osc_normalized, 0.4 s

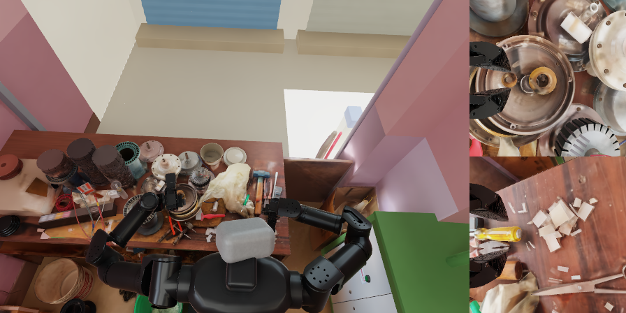R 407 -167 47, 25 -4 -97, 18 98 0, 45. L 422 325 94, 32 6 -95, 18 -98 0, 25. Camera -93 25 1377, 54 1 -84, 4 -100 2

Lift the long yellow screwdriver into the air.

[0.036, -0.006, -0.157, -0.007, 0.000, 0.001, 1.00, 0.020, -0.005, -0.154, 0.003, 0.010, -0.009, 1.00]
